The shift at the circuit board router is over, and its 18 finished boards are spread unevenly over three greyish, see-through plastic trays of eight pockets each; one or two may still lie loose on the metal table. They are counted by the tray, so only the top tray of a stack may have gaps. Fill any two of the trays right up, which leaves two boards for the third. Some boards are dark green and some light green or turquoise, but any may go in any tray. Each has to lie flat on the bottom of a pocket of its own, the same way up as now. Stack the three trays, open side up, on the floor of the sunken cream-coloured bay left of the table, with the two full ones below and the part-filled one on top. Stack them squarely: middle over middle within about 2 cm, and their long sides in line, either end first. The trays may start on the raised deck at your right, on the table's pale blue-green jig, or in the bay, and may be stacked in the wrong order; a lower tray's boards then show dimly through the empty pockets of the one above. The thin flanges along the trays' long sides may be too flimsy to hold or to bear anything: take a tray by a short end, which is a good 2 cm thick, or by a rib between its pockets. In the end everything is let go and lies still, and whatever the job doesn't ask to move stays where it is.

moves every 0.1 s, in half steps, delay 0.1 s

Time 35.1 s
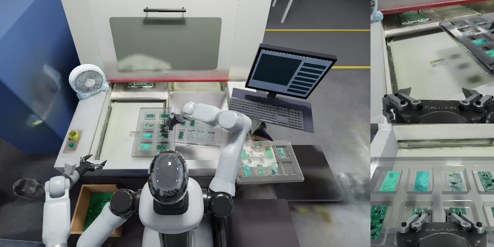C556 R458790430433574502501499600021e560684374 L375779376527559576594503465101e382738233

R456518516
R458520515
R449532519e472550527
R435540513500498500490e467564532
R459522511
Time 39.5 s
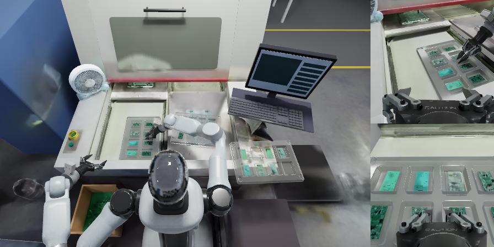C556 R427826436431573500499499600021e545733388 L375779376527559576594503465101e382738233

R500500500
R500500500500500500490
hold
hold
R502502500500500500514
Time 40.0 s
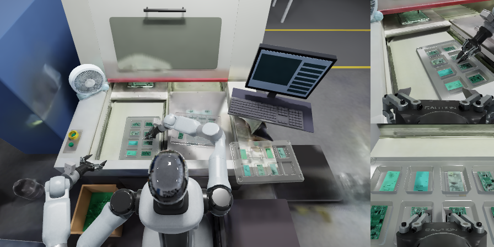C556 R426826436431572500499499600021e545734388 L375779376527559576594503465101e382738233

R502502500500500500512
R502502500500500500510
hold
hold
hold
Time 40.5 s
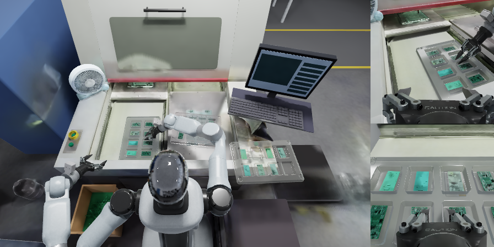C556 R427826436431572500499499600032e545733388 L375779376527559576594503465101e382738233

hold
R500492500
R500482500
R500472502
R498468502
R498466500500500500507
R498460500500500500507
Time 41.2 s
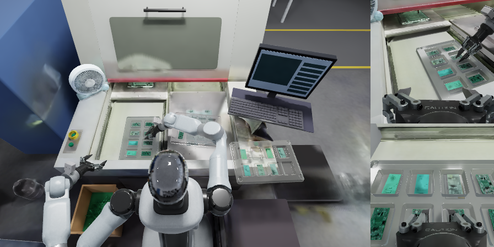C556 R427822436431573500499499600033e546731388 L375779376527559576594503465101e382738233

R498472500500500500505
R498486500e506504499
Re504508499
hold
hold
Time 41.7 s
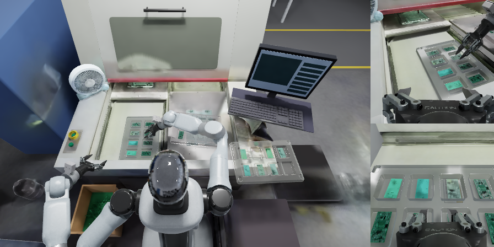C556 R427818436431573500499499600038e547730388 L375779376527559576594503465101e382738233

hold
hold
hold
R499498504500502502500e502500500
R496490515501506504500e504500499
R499482531501514506500e510498498
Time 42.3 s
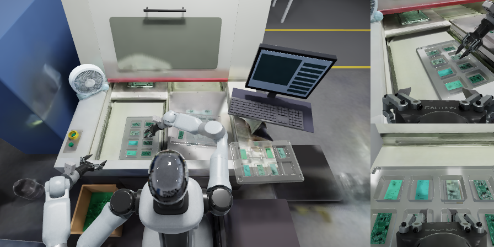C556 R426817436431572501500499600038e548730388 L375779376527559576594503465101e382738233

R500472547502522510500e516498499
R502462560502528512500e520496499
R508454572500534512500e522494498
R516450582500540512500e524492498
R530450588500544512500e528490495
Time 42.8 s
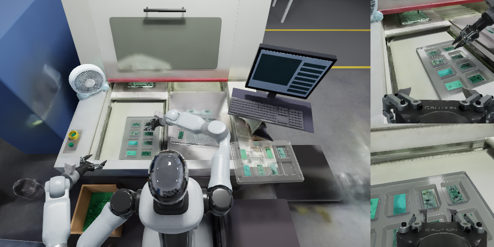C556 R427809451427565519525500597038e552729387 L375779376527559576594503465101e382738233

R544450590498548513500e532490495
R563452593496550511500e535490494
R576458588493552507500e535490492
R591466580491554506500e535490492
R601474566489554504500e537490492
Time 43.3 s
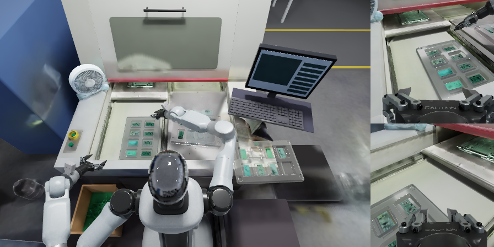C556 R443798475437561549566507575038e560727386 L375779376527559576594503465101e382738233

R615484553486554500500e539490489
R618490536484552499500e539490489
R619496518479548496500e536490488
R620502499477544494500e536490488
R615502486479542494500e536490486
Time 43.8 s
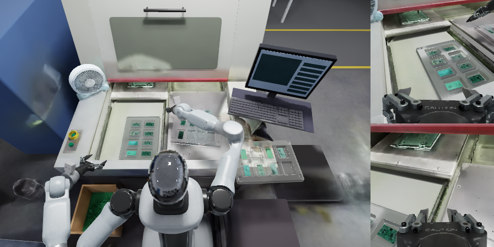C556 R474797485467571562593515533038e569725383 L375779376527559576594503465101e382738233

R611508471476538490500e534492486
R600508458474532490500e532492486
R591502452476528490500e532492486
R584500449478524490500e530492487
R570500447478518492500e526494487
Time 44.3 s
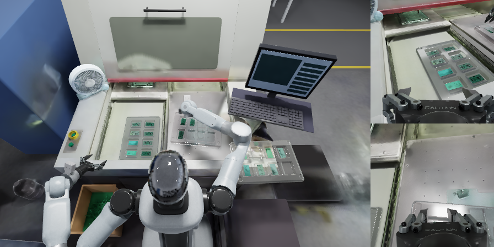C556 R502800475493586550600509499038e577723380 L375779376527559576594503465101e382738233

R562498451480514491500e522494488
R549496457484512493500e519494491
R536494463489508494500e515496491
R528494473491506495500e511498494
R516494485495504497500e506498497
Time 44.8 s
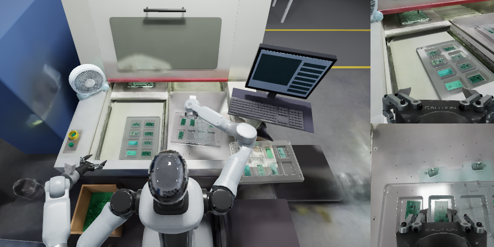C556 R515801463504593536599501487038e582722377 L375779376527559576594503465101e382738233

R506496497e502498498
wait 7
R502504498
R501510496498500500500
R501512496
R501516496
R502518498
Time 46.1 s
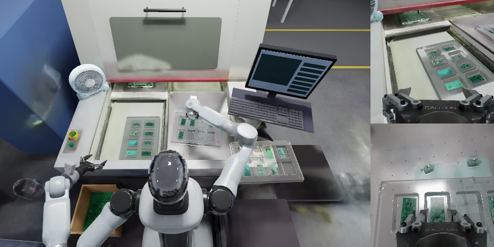C556 R517801462505594535599500486038e583722377 L375779376527559576594503465101e382738233

R502516498
R502516498
R502516500
R502516498
R502516500
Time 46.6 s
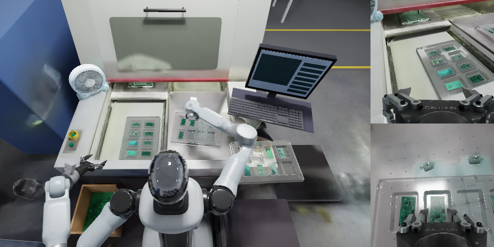C556 R517804462505594535599500486038e583723377 L375779376527559576594503465101e382738233

R500516500
R500514498
R500516498
R500518498
R500516498
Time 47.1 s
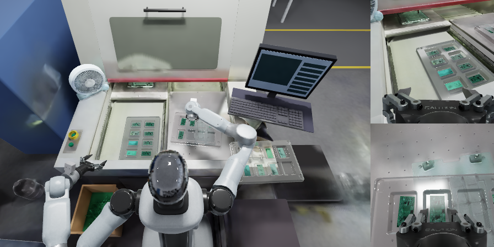C556 R517807462505594535599500486038e582725377 L375779376527559576594503465101e382738233

R500514498
R498516500
R500516498
R500512498
R500510498
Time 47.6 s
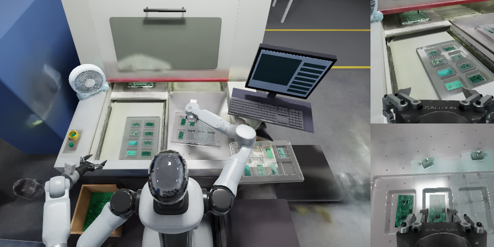C556 R517810462505594534599500486038e582726377 L375779376527559576594503465101e382738233

R500510498
R500512498
R500510500
R500510500
R500510498
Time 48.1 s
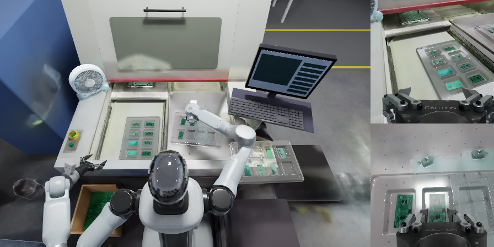C556 R517811462505594535599500486038e582726377 L375779376527559576594503465101e382738233

R500512498
R500512498
R500500500
hold
hold
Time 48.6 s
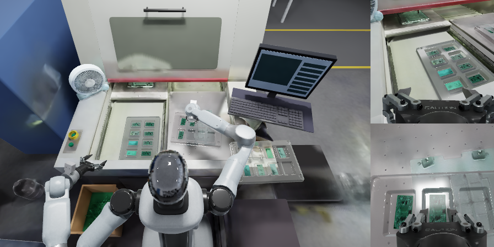C556 R517811462505594535599500486039e582727377 L375779376527559576594503465101e382738233

hold
R500502500502500500461
R500502500502500500461
R500502498500500500468
R502502500500500500468
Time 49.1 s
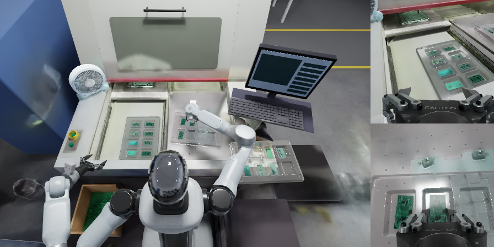C556 R517811462505593535599500486033e582726377 L375779376527559576594503465101e382738233

R500502500500500500468
R500492500
R500482500
R500462502
R498444502
R499450504
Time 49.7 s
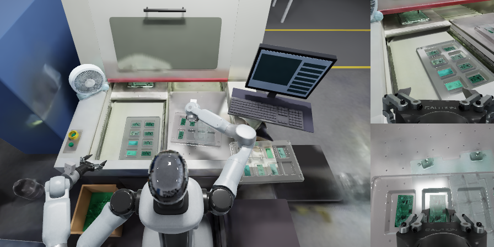C556 R517807462506594534599499486033e582725377 L375779376527559576594503465101e382738233

R497462505
R498480502
R498488502
R498496500
R498496500
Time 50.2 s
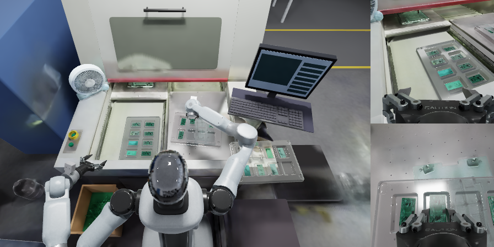C556 R517802462505594535599500486033e583722377 L375779376527559576594503465101e382738233

R498496500
R498496500
R498496500
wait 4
R507478484506490499490
R515458469512480500490
R527440445514472500490
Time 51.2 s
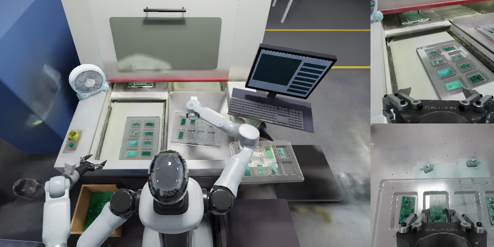C556 R518799460504592538599500490033e586721374 L375779376527559576594503465101e382738233

R534436425514468500490
R534446427510474500490
R529462434506480501490e559470433
R529468442504484501490e550470437
R524478461502490498490
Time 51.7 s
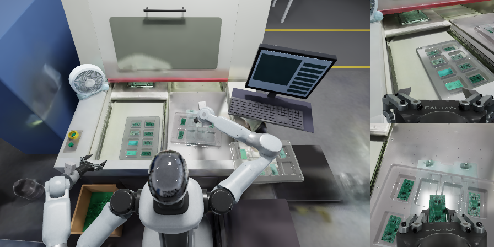C556 R527785444494589546599501511033e606716357 L375779376527559576594503465101e382738233

R524484461502490500490
R532484450502490500490
R543478444502490500490e542488428
R520484464502492500490e525480455
R528488465502496500490
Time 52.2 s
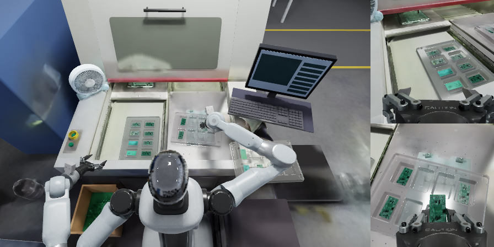C556 R535780433490588547598500519033e615712342 L375779376527559576594503465101e382738233

R536488451500494500490
R547482445500494498490e511402411
R536484463
R542486464501498496490
R545492454
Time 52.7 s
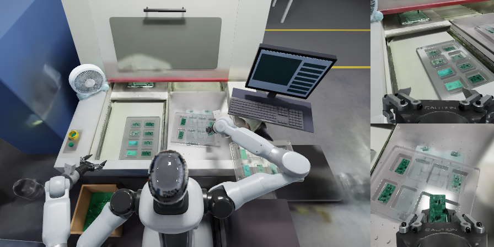C556 R543777422488588546597500524033e618697326 L375779376527559576594503465101e382738233

R556488448498498498490e480408406
R537492465e475424435
R547490469
R551496457
R557494452498500498490e466438421
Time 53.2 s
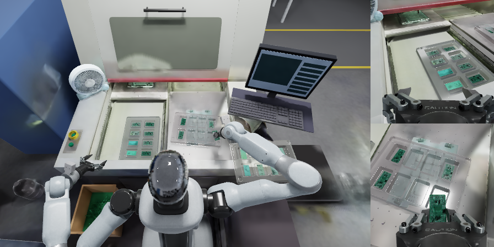C556 R553775412488588545597500525033e615683308 L375779376527559576594503465101e382738233

R543496466e459436448
R549496469497504496490
R556500460496504499490
R561498457496504499490e463462439
R544500472e457454465
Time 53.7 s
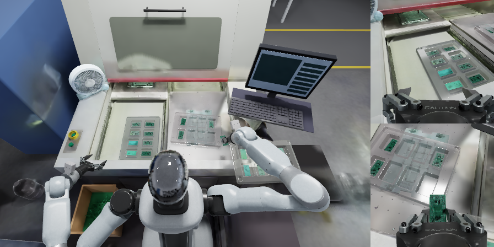C556 R565774402489590543597500525033e609674293 L375779376527559576594503465101e382738233

R548502475498506498490
R559504467496506499490
R569502464496506499490e459466464
R545498480e447450489
R555504480495508497490
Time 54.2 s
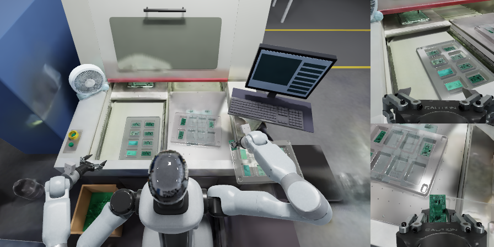C556 R578774395490591541598500522033e601666284 L375779376527559576594503465101e382738233

R565510475494508499490
R574506473496510499490e461466499
R552502483498508498490e447454513
R558510484495508497490
R566514484496508499490
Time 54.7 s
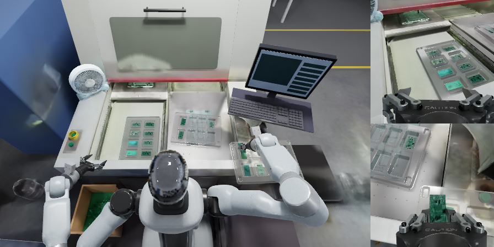C556 R591775390494592539599500516033e592658284 L375779376527559576594503465101e382738233

R576512485496510499490e471472533
R551508489498508498490e457460544
R551514491495508497490
R546518496496506501490
R547516500498506500490e489488544
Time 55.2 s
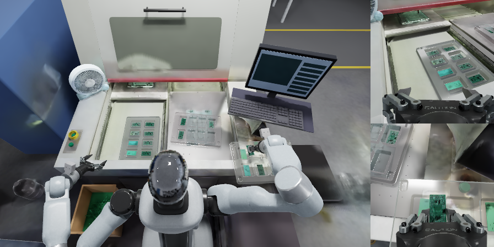C556 R605778388496593537600500510033e587654290 L375779376527559576594503465101e382738233

R538512499e480482546
R535512494495504497490
R530510495
R522506498
R514504498e486490525
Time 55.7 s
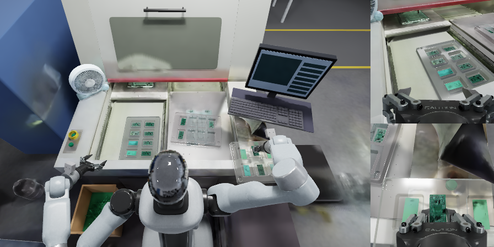C556 R612780388498593537600500507033e586653297 L375779376527559576594503465101e382738233

R512506500498502500490e485490529
R516508497
R516508499
R516510501
R510508500
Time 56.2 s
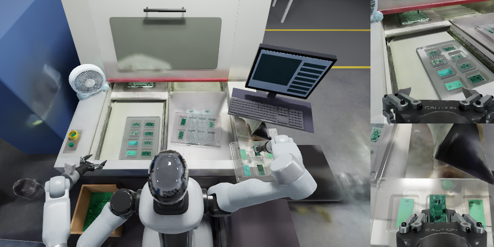C556 R615781389498593536600500506033e586652301 L375779376527559576594503465101e382738233

R506504497e492496512
R504502497e490494510
R503502495
R504500497
R504500497
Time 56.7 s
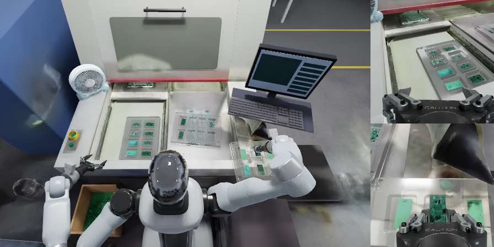C556 R616782389498593536600500506033e586652302 L375779376527559576594503465101e382738233

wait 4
R501508496500502500490
R503516491
R499524494
R497528496
R498528498
R498526498
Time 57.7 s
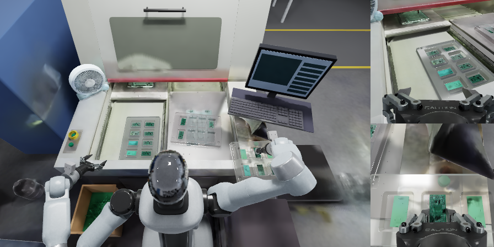C556 R617786388499593536600500505033e587653303 L375779376527559576594503465101e382738233

R498518500
R498512500
R498506500500500500514
R498504500500500500512
R496502501500500500511
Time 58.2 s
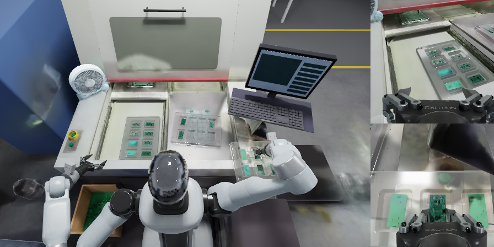C556 R617789388499593536600500505038e589654305 L375779376527559576594503465101e382738233

R496502501
R496500503
hold
hold
R500490500
R500480500
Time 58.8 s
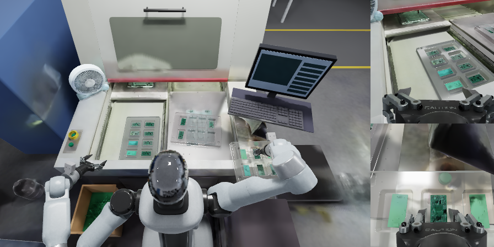C556 R616789388498593535600500505044e589654305 L375779376527559576594503465101e382738233

R502466502
R502460502
R482444511502500500495
R459430519502500500495
R445424524e426462495
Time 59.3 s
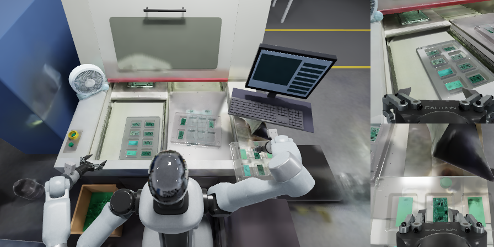C556 R614780389498594535600500504042e583650302 L375779376527559576594503465101e382738233

R445426522e417462502
R437434523
R424440529
R416442533
R416442533e425480499
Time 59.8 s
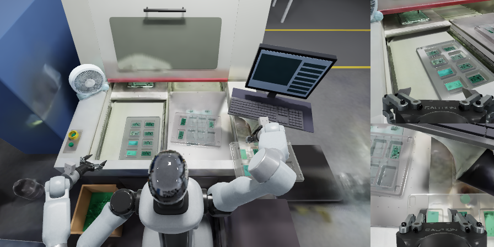C556 R597762396498593536600501504040e565643301 L375779376527559576594503465101e382738233

R418440532e427484499
R418442531
R453464520
R487486508
hold
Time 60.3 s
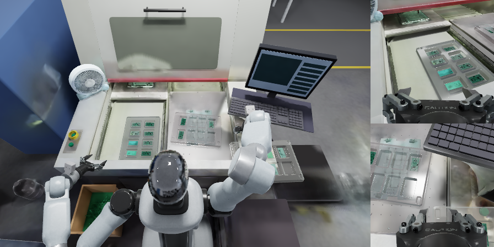C556 R580751402498593536600500505040e551640301 L375779376527559576594503465101e382738233

hold
R500500502e498500502
R496508511499498496500e500500512
R488520526498494490500e503500528
R475534541496488489500e508502545
R464546551496484487500e512506559
R454554561497480484500e514510569
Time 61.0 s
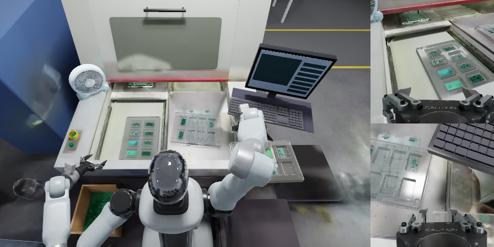C556 R578755408503594535599493510040e552640308 L375779376527559576594503465101e382738233

R439564568499478484500e516514578
R423572572500476486500e517520588
R407580573500476488500e521528596
R391582574505476491500e524538601
R374584569507478495500e524546603
